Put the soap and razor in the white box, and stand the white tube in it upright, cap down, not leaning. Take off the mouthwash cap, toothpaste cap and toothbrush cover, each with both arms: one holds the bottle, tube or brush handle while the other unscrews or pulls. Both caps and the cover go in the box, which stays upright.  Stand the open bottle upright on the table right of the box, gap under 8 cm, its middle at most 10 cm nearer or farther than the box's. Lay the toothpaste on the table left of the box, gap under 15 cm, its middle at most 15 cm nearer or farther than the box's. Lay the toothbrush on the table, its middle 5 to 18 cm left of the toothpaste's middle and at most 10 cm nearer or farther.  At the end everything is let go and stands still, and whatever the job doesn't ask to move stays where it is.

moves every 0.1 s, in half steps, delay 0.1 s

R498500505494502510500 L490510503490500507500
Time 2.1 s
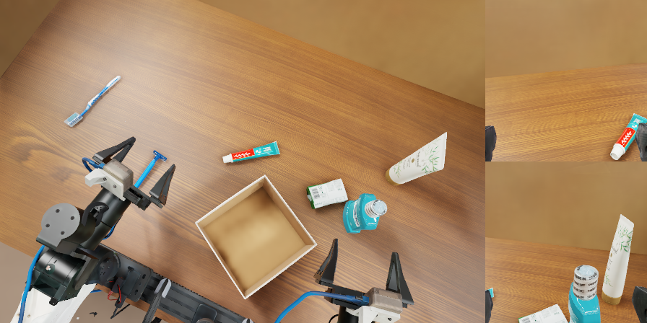C574 R554642251526498597596494474097 L457647297555505583583502445097

R497500512487504520500 L482518504480500514500
R496498524478514537500 L465528501464502522495
R501476529476524547500 L455520495458508523495
R503468538473538551500 L449526487449512523490
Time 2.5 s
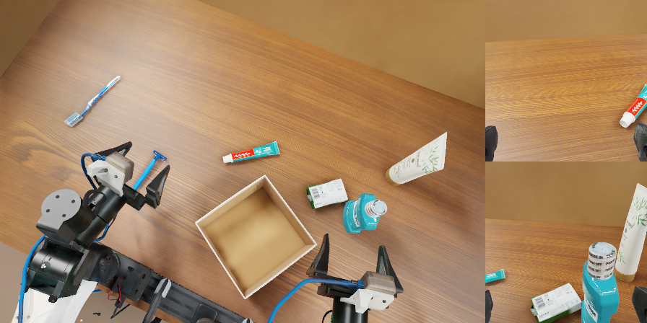C574 R550648256523520595597505476097 L449658298547534582587498451093

R507468546473550549500 L454530482445518520490
R502468555473558544500 L455538484448522525490
R500466560474564542500 L450546493451524533490
R499468563477570540500 L464554504459528535490
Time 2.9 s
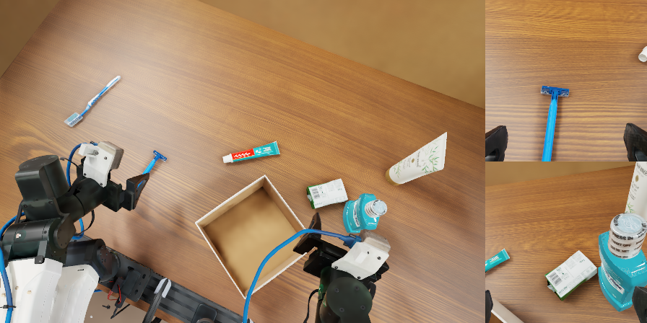C574 R547650263531550581590513458097 L440669294543568560587486453079

R498470565479572539500 L477558516466528534490
R495492571479574539500 L494564510479520526490
R488512581479572539500 L505566506488512517490
R496550578475574536500 L508538512502504508490
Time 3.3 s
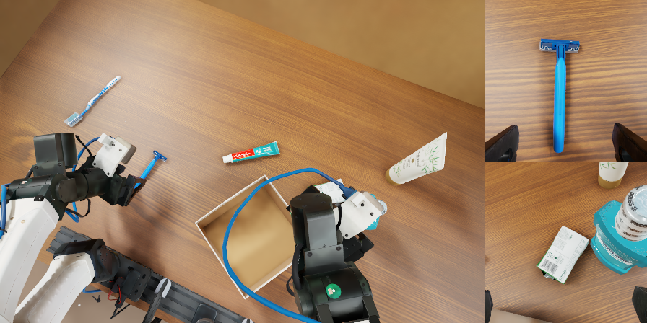C574 R545655271543577548568508427097 L437681294538585537583486446063

R505576575472574534500 L506524508501498502490
R510588562476568527500 L503504510504496498494
R508590554480560523500 L502502504
R511582528487542515500 L504504498
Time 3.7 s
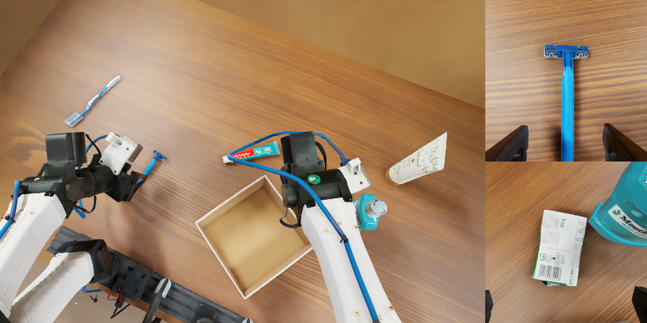C574 R546670281543590512539494408097 L438684296536585538583489446052

R516578510494528510500 L504502498
R514542511503514505500
R511514517509504500500
R506504513506502499500
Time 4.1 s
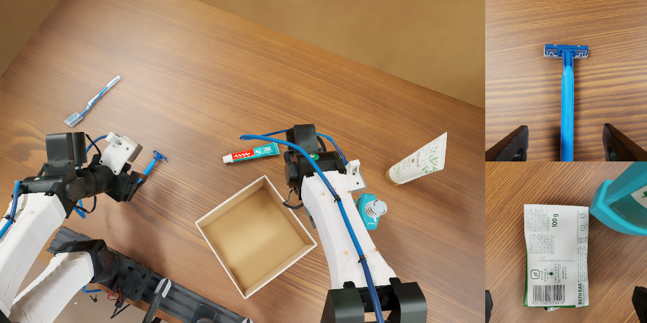C574 R547681282539592502527491404097 L438685296536585538583489446052

R505502506
R506500504
R506500504
R506500504
R506500504
R506500504
R506500504
R504500505
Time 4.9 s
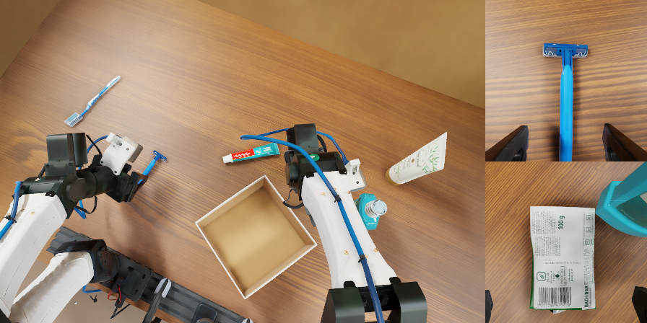C574 R547681283539592503526492404097 L438685296536585538584488446052

R504500503
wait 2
L505514502498502501500
L512528503496504502500
R513524500499502498500 L515542504492502502500
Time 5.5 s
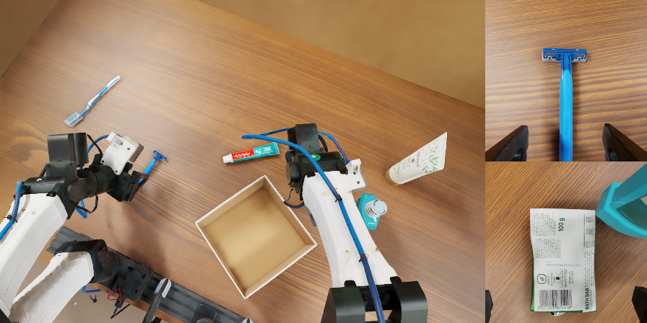C574 R548682283539592503526493404097 L439685297537584539583489445052

R527550496495504498500 L513550505490500503500
R532564489493504499500 L507542505491496504500
R530566483490500498500 L504532503491496504500
R516540492496496500500 L500520509497494504500
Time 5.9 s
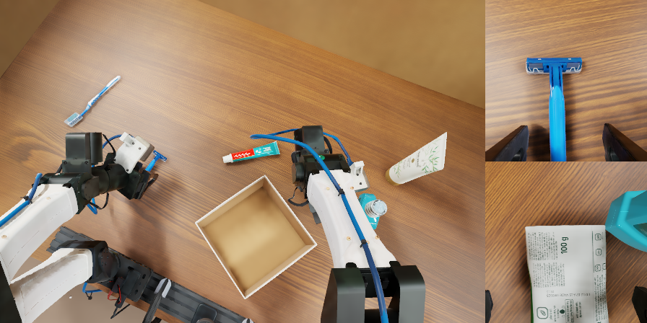C574 R552689285539592503522494403097 L442691299539585536581487443052

R505520502497492499500 L497514517501494502500
R500508500497494499495 L494512510499494503495
R498506496497494499495 L491512500495496504495
R498504496497496499490 L491512495494496505490
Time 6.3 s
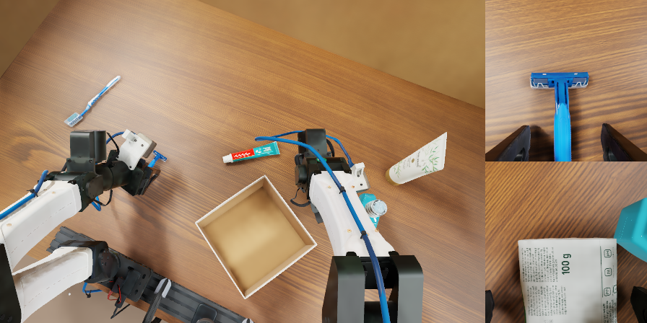C574 R553692286540592504522494403094 L443692302539583539582488444049

R499502494496496500490 L491510495495496504490
R498502492496496500490 L491510495495496504490
R498502492496496500490 L491510495495498504490
R498504492496496500490 L494510496495498504490
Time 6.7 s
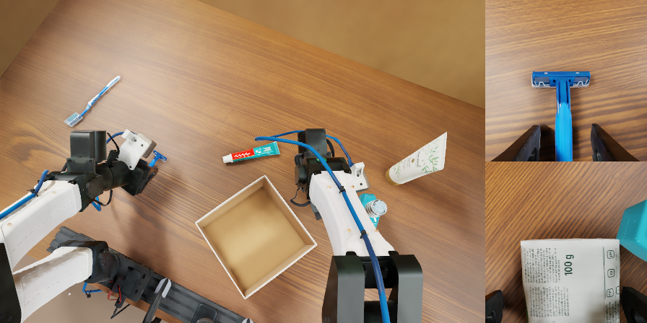C574 R553692286540592504523495403079 L443692302538584539582488444034

R498502492497496499490 L496508495495498503490
R499502494497498499490 L497508495494500501490
R498500496498498501490 L499506494496500500490
R498500496498500501490 L501506493496500500490
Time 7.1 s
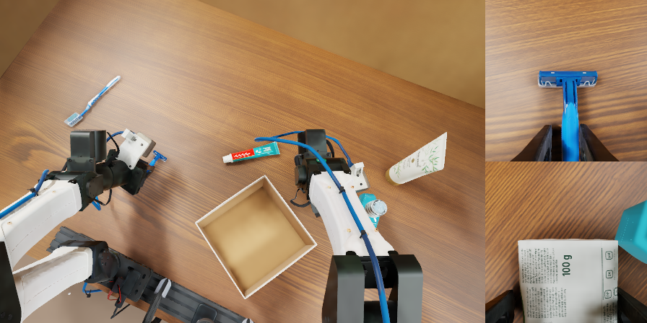C574 R554693285540592504524494403063 L442692302537584540583490445018

R496500497500500500490 L501506493496500500492
R497500499501500502490 L501506493496500500494
R497500499501500502490 L501506493496500500495
R497500499500500500490 L501504493496500500495
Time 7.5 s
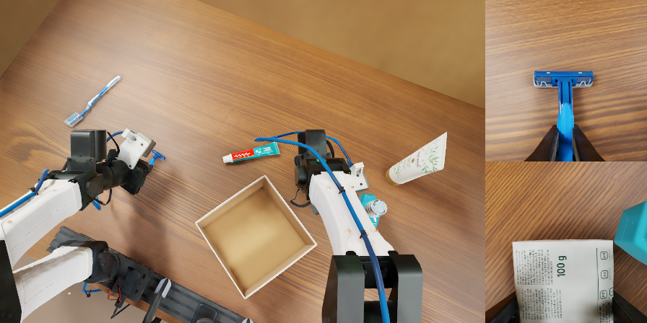C574 R554693285540592504524493403053 L442693302537584539583490445009

R496500497498500501495 L500506491496500500495
R497500499501500502495 L501504493497500499505
R499466512505500502495 L501504493
R498432519510500502505 L501504493
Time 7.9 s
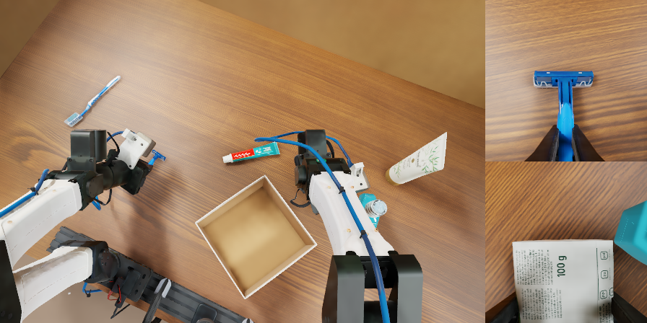C574 R554693285540592504524493403052 L442693302537584539583490445009

R474388528514492502500 L502504495
R448346552525484501500 L502504495
R424316564536476500500 L502504495
R409310564541470502500 L500504496
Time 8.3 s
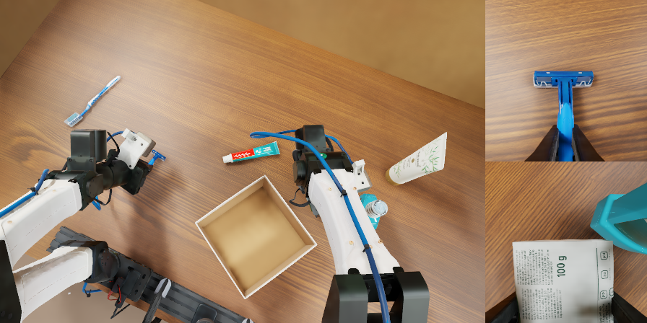C574 R549682284539592502529490405052 L442693302537584539583490445009

R402324536536470500500 L502504495
R400336513530472501500 L502504495
R389364483521478498500 L500504496
R383384466519484498500 L502504495
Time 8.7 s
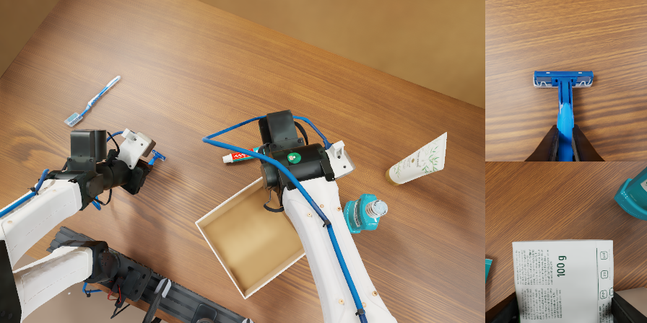C574 R532659285537592516546498411052 L442693302537584539583490445009

R387442441521490498500 L502504495
R395490431527496500500 L500504496
R423528424527502505500 L500504496
R440546436530504508500 L502504495
